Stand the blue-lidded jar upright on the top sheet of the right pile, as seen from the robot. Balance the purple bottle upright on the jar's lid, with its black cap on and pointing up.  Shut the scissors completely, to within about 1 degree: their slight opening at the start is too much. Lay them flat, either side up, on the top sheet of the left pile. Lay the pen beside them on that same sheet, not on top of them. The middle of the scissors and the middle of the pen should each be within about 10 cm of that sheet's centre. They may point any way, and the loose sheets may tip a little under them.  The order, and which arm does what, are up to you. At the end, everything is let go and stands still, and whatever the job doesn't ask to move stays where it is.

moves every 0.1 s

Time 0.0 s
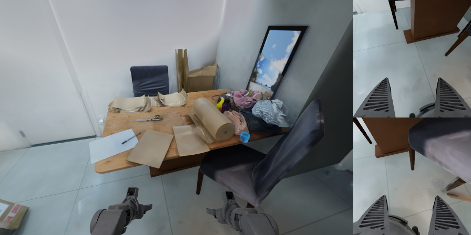C531 R555714346495588548600508495119e550604230 L450710354505586551600494501119e436604231 E500533

R505490504501500500466 L501493497501502500465 B500500502 E500498
R510482508502501500465 L501487494502503500465
R518468513504502499482 L502479489502506500482
R522459516505502499505 L503474485502508499505
R526451519507503500500 L503466481504510499500
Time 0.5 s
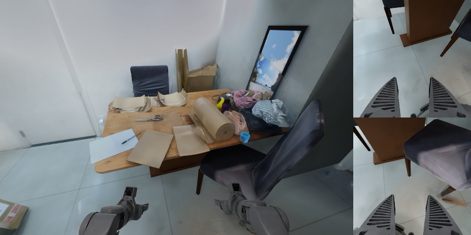C531 R564700353498584554599507492083e552604230 L452700350510583554599493492082e431602224 E500533

R528448521507503500500 L504461478504511499500
R528446521507502499500 L504458476504512499500
R529445523507502499500 L504457476505512499500
R529444528508503499500 L504457474505512500500
R529445530508503499500 L506457474505513499500
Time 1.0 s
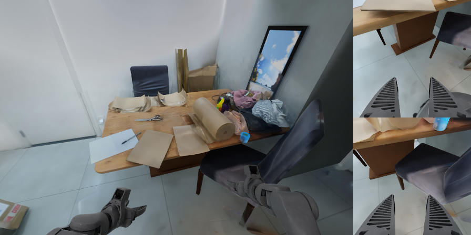C531 R579674365503577564599507488083e557605234 L454678340523578558596494471083e417591208 E500533

R528450537508503499500 L508459471505514499500
R529453543508503499500 L509461468506514499500
R528460551508502500500 L512465463506518496500
R529466555508502500500 L513468459506521494500
R529471560509503499500 L512473456506521495500
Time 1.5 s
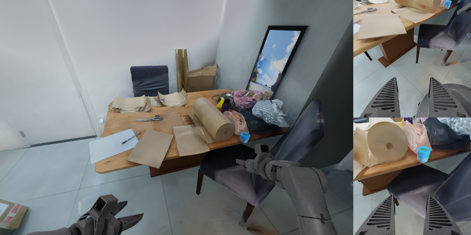C531 R594656387507569572598507484083e562604250 L459659324544569557583494444083e405572193 E500533

R528474563509503499500 L513477455506520495500
R527478561508503499500 L511483459505518495500
R528478558508503499500 L509485464504515495500
R524480549507502499500 L507487471503512496500
R521482542505502498500 L506488475503510497500
